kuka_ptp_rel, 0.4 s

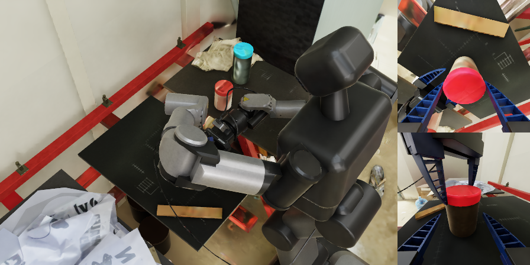R joints -29 -16 29 -73 70 -53 -5, 361 136 68, 8 99 -9, 100 -8 0, 101. L joints 68 152 74 -107 -72 -64 74, 364 178 121, 0 0 -100, 64 77 0, 97. Camera -157 756 1295, 38 -46 -80, -77 -64 0

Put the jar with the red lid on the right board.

R: PTP_REL {A1 -2.25, A2 1.73, A3 2.65, A4 2.76, A5 -1.53, A6 2.76, A7 -1.24}
R: GRIP(102.1)
L: GRIP(56.1)
